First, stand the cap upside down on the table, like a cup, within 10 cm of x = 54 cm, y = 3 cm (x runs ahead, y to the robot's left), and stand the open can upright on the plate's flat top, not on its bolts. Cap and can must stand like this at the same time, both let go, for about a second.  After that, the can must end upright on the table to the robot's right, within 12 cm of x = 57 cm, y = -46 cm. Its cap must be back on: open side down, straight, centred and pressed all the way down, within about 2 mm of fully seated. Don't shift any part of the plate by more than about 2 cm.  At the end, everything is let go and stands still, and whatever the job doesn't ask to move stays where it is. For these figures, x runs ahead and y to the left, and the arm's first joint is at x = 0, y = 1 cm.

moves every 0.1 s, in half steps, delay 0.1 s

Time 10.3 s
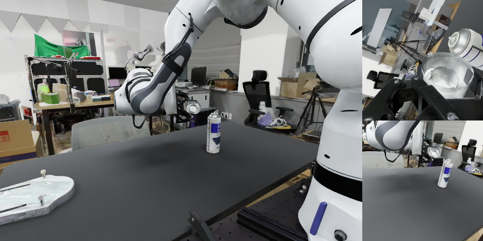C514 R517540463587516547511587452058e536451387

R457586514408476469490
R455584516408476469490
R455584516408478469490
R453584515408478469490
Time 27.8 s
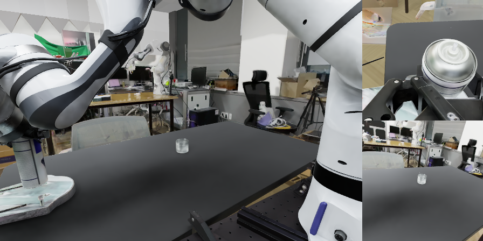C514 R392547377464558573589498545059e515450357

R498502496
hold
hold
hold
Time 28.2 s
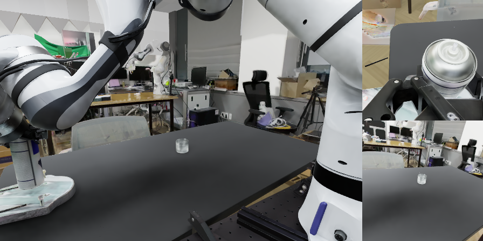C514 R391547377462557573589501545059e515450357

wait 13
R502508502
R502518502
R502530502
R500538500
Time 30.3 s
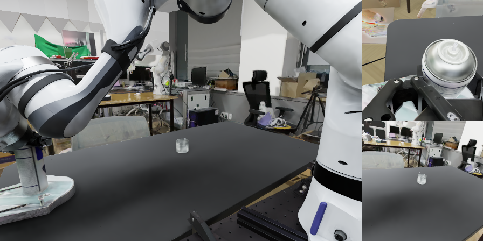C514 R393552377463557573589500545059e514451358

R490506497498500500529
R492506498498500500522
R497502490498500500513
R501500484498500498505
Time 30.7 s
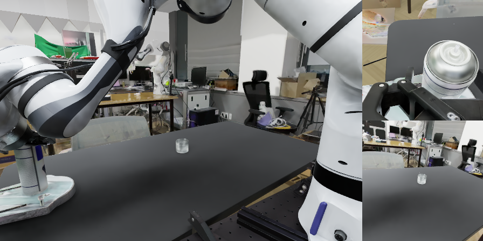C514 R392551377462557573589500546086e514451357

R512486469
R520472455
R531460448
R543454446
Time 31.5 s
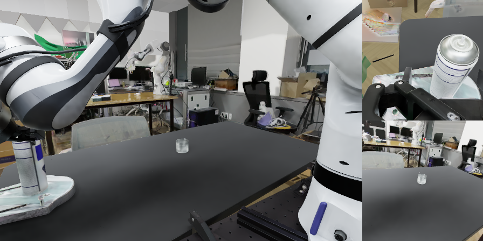C514 R393545366459557571587502549088e516447354

R536496502500508496500
R534498504500508494500
R532498504500506494500
R530498504500506494500
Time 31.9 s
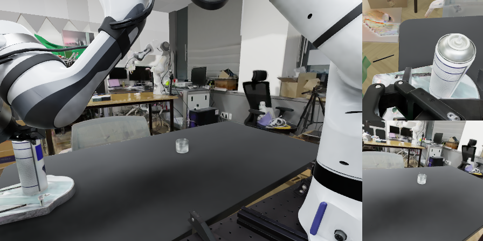C514 R394544365459557571588502548088e517445353

R526496503502504496500
R518496501
R510496501
hold
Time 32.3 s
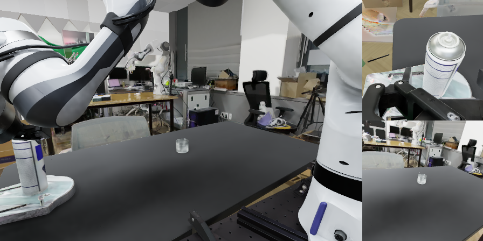C514 R397544366462557573589500546088e517444353

hold
hold
R496502500
R496502498
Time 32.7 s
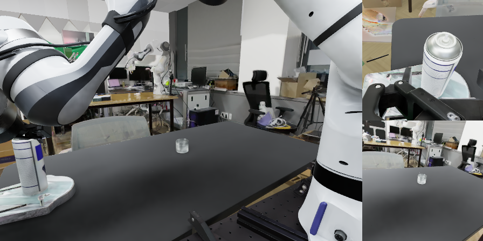C514 R398544366462557573589500546088e518444353

R496502498
R496502498
R496502500
R496502500
R496502500
R496502500
R496502500
R496502500
R496502500
R496502500
R496502500
R495504510
R493506518
R486518539
R477530557
R469540562
R463544558
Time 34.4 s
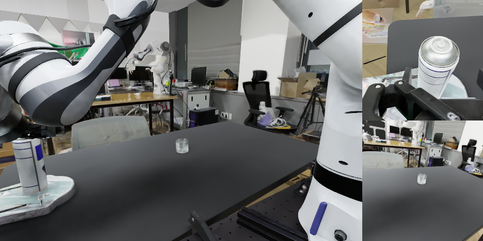C514 R398545371464557574590500544088e517445354

R464538542
R467530526498494500500
R471518512498494500500
R476510505500494500500
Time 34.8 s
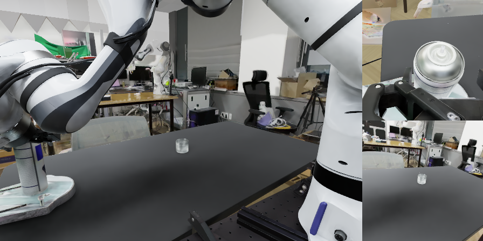C514 R396550378465558574590500543088e515449357

R478504501500492500500
R482502501500492500500
R482502499500492500460
R484504501500492500460
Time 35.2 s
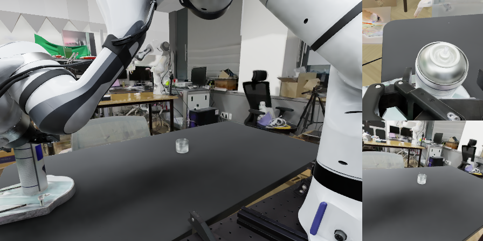C514 R395551378465558573590500543086e515450357

R486504501500494500460
R490504501500496500460
R494502502500498500460
R498502500500500500460
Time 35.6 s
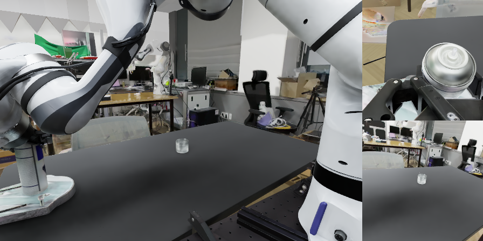C514 R393551378462558572589500546059e515450357

R500502500500500500460
R500502500500500500460
hold
R500488500
R500476498
R504436500
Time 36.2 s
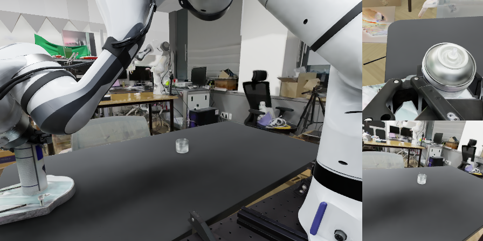C514 R392551378462558572589500546059e515450357

R508396502500502500490
R553380529500514500490
R597378551500524500490
R644410574502532498490
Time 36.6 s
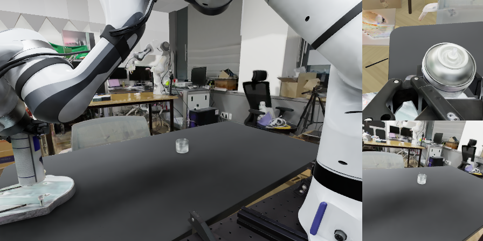C514 R392542380463558573590502544059e517446357

R680442588502536496490
R699464591504540496490
R707474591504544498490
R709474591506546498490
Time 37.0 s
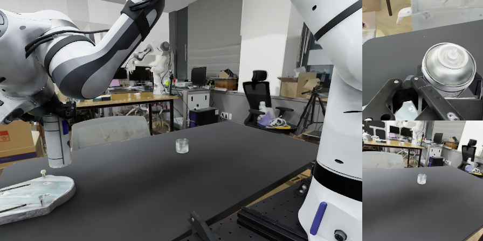C514 R409536393475560576595501531059e527436357

R709470589506546500490
R708466587508546500490
R706464585508544500490
R704466583506544500490
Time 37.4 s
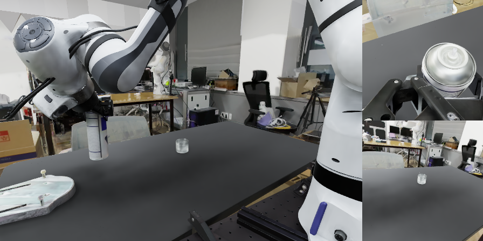C514 R433537408491560580599500511059e536428357

R702466581506544500490
R700470581506544500490
R696472579504544500490
R694474577504542502490
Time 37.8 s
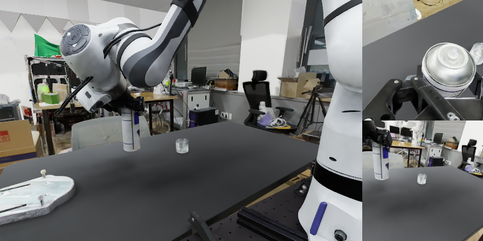C514 R458536423508559581600499491059e545423356

R690476572504542502490
R688476572504542502490
R689478568502542502490
R685478568502542504490
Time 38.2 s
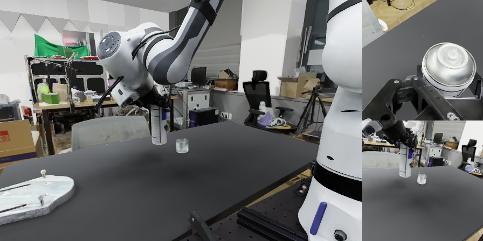C514 R482535437524558578596499472059e551420355

R685478568502542504490
R683480566502542502490
R681482564502542502490
R677484562502542502490
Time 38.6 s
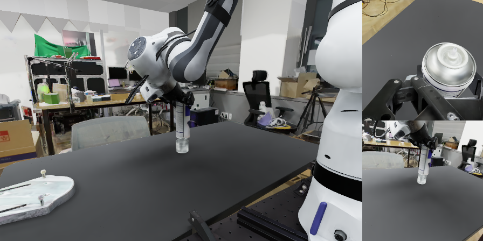C514 R506535452538558572589499454059e557418357

R673484561502542502490
R671484561502542502490
R667484563502542502490
R663484567502542504490
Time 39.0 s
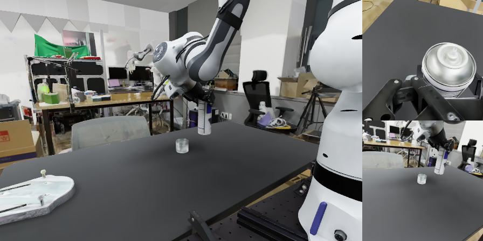C514 R531534465552557564578499437059e561418360

R658488571500542504490
R654494574498542502490
R652500578498542502490
R650502580496542500490
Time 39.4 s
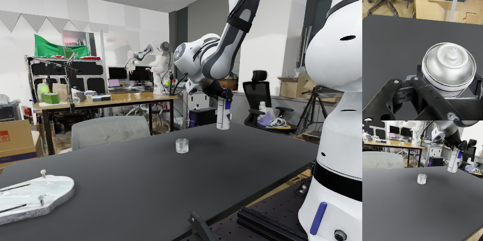C514 R556532477563557553564501423059e565420365

R648504580496542500490
R648504580496542500490
R648502582496542500490
R650500582496544500490
